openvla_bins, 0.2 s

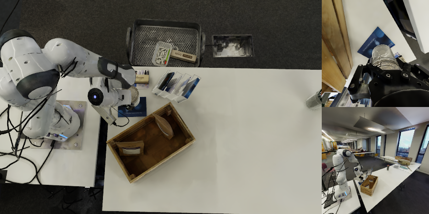R -171 -42 1505, 25 0 97, -70 -69 18, 85. Camera 1517, 0 -26 -97

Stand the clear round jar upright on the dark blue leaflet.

128 128 128 128 128 128 212
